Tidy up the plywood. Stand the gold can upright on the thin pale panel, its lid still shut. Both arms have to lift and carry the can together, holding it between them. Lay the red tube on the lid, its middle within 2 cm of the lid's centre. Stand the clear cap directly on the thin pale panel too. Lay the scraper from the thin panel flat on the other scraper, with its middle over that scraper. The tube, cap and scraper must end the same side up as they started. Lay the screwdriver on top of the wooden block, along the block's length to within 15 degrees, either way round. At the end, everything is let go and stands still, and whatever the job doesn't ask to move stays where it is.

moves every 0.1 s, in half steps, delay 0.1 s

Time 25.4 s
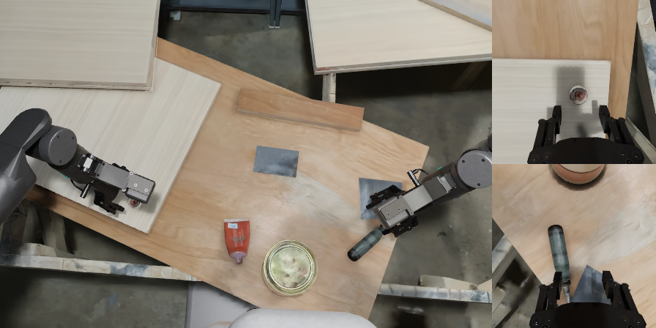C573 R567744296458589482448493585052e638677243 L438745309526596490462500407049e388658247

R506518478497486492500
R507514483498490494500
R503512486500492496500
R503510490500494496500
R503508490500494496500
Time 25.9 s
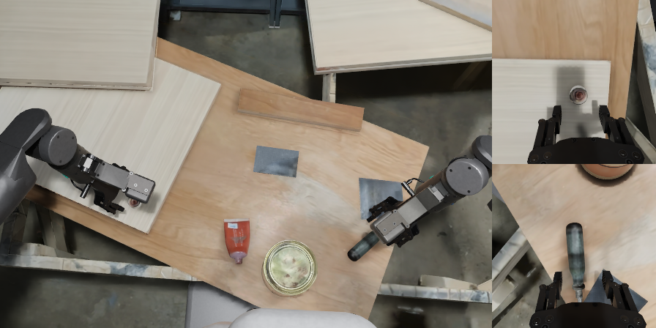C573 R569748292465591477440497580052e638674244 L438745309526596490462500407049e388658247

R503508492500494496500
R501508490498494496500e499484510
R501508490498494496500e499482510
R502504494
hold
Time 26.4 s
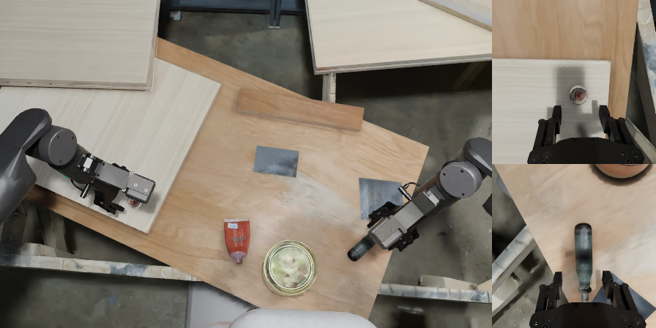C573 R570750289469592474437500577052e638672246 L438745309526596490462500407049e388658247

hold
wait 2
R494522504
R488544507
R490548499
R493542492
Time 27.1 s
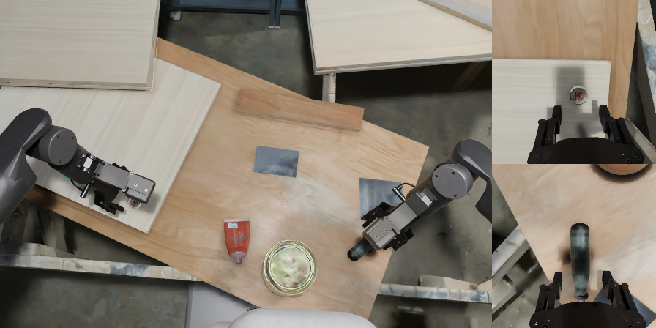C573 R568755290469592475436500577052e637673248 L438745309526596490462500407049e388658247

R498524494500502500460
R500510496500502500460e500490502
R502502498500500500461e500488504
R502500500500500500473
R500500500500500500473
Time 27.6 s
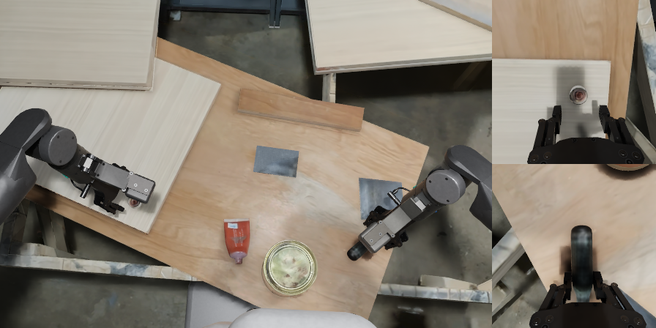C573 R567759289469592475436500577028e636673249 L438745309526596490462500407049e388658247

R500500500500500500473
R500484500
R500470500
R500454502
R500446502
R498466504
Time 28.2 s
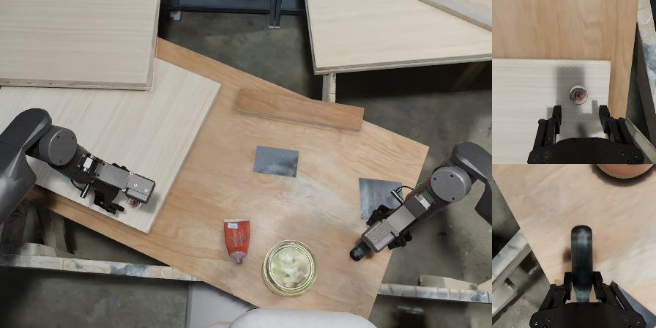C573 R568753289469592474436500577028e637672248 L438745309526596490462500407049e388658247

R498488504e500486504
Re500490504
hold
hold
hold
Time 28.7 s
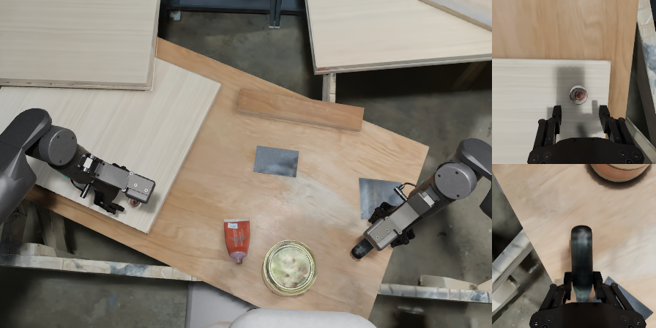C573 R568750289469592475437500577028e637670248 L438745309526596490462500407049e388658247

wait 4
R489500521500506500490
R481498541500512500490
R476498562500518500490
R475498570500520500490
R473498572500520500490e475488550
R485498545502512500490e484480533
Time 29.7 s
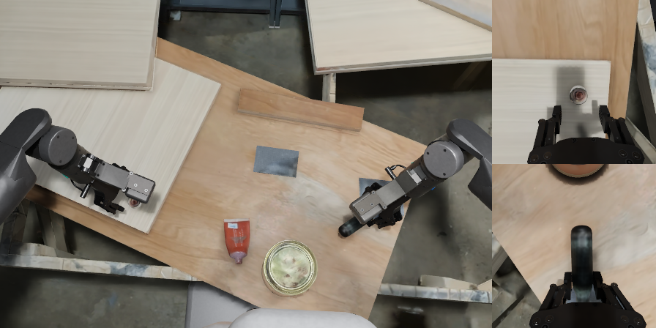C573 R561750301466591478446500584028e633670256 L438745309526596490462500407049e388658247

R491500545502512498490
R480502557500518498490
R473500570500520498490
R483498547500514500490
R481500547500514500490
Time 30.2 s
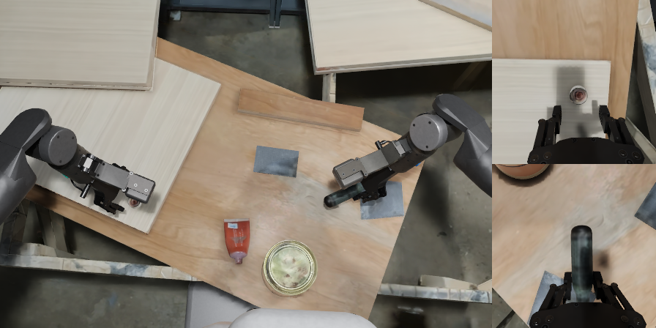C573 R556749314464592483458500591028e627669266 L438745309526596490462500407049e388658247

R474500558500520500490e469488538
R467498568502520500490e463486543
R485500547502514498490
R479502546500514500490
R470502556500518500490
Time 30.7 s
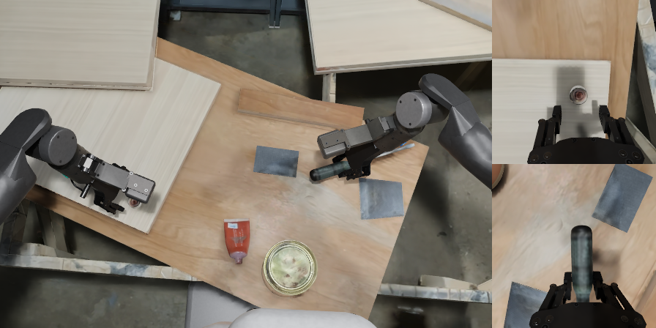C573 R549749327462592488471500596028e620667274 L438745309526596490462500407049e388658247

R462500565500520500490
R477500544500514500490e470492526
R475500542500514500490e468492524
R470500554500518498490
R460498561502520498490
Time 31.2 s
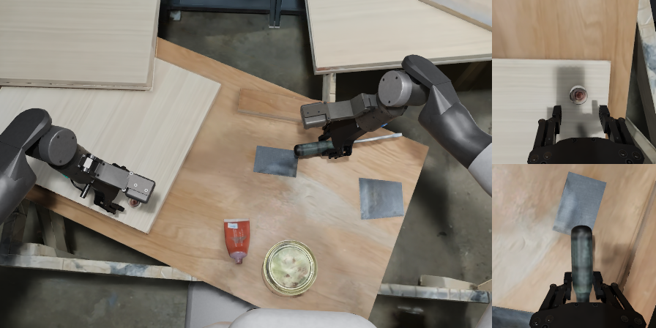C573 R541749340460592494485500599028e612668281 L438745309526596490462500407049e388658247

R475500540500514500490
R473502538500514500490
R463502551500518500490
R452500557500518500490
R471500540500514500490
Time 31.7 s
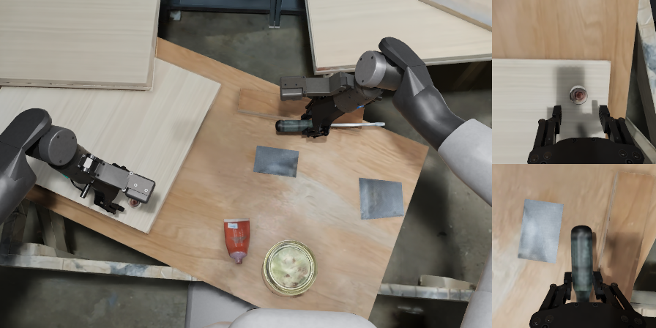C573 R531749352460592500499500600028e600669288 L438745309526596490462500407049e388658247

R473500540500514500490
R469502546500518500490
R463500543500516500490
R474502536500512500490
R486500525500508500490
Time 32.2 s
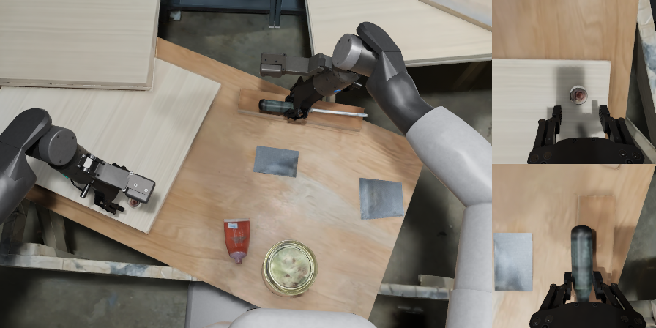C573 R522749362461592505511500599028e588671292 L438745309526596490462500407049e388658247

R491510517500508500490
R493516513500506500490
R493518511498504500490
R495514510500504500490
R497514508
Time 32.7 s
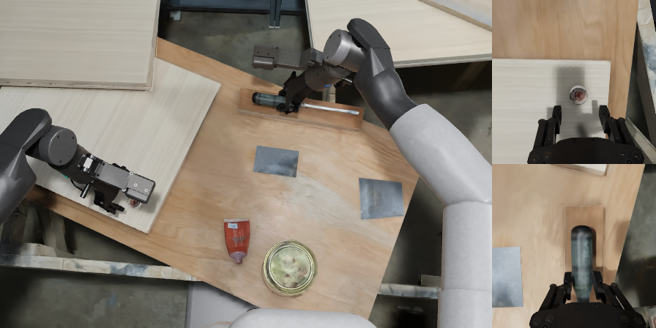C573 R519751366461592506516500599028e581673293 L438745309526596490462500407049e388658247

R498510506500504500490
R500510504
R502514502
R502514502
R502508502498500500525
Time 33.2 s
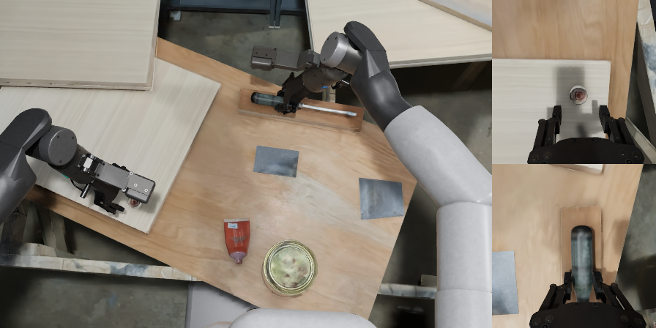C573 R518754367461592507517500598028e579674293 L438745309526596490462500407049e388658247

R502502502500500500525
R504502502500502500521
R504502500500502498505
R504502500
hold
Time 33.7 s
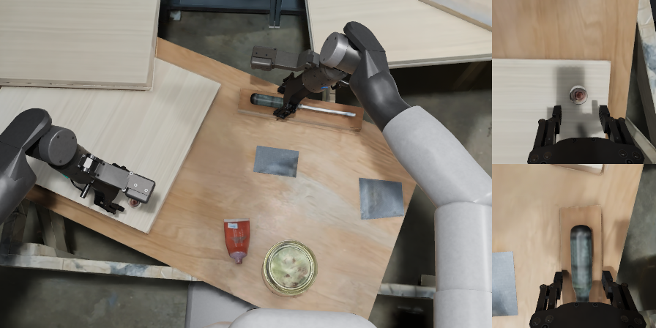C573 R518754367461592507518500598051e579674293 L438745309526596490462500407049e388658247

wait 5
R506476498
R510452495
R496438464497498486521
R475438430494496472521
R468462418496492472513
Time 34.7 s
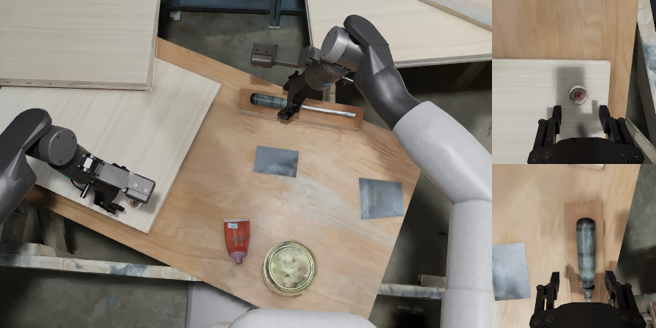C573 R520746362469595506519501598064e583669293 L438745309526596490462500407049e388658247

R479486425498494474500
R487500429496496476500
R492510438497496480500
R500522448497496484500
R505526458497496488500
